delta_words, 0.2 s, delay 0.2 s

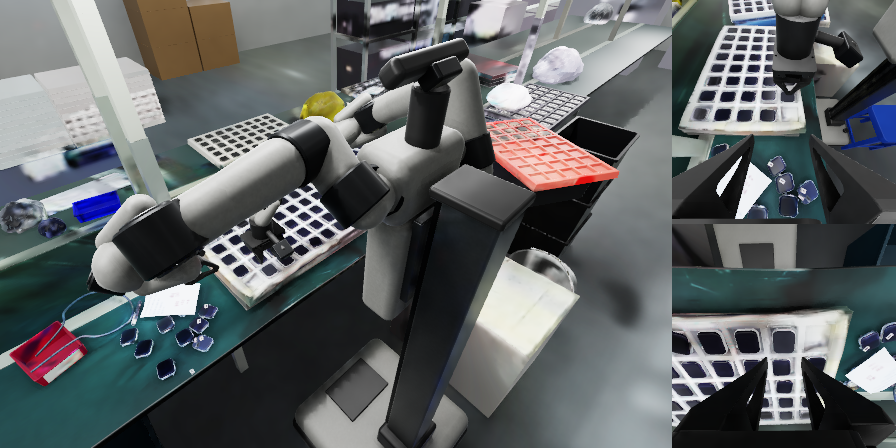R -192 683 672, -1 100 1, -73 0 -68, 41. L -312 605 581, 57 63 54, 69 0 -73, 67. Camera 791, 0 64 77, 100 0 0

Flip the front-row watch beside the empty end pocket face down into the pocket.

R down 16 away 1 tipaway 0 close 1 L left 3 down 1 near 1 tipaway 2 tipright 2 open 2
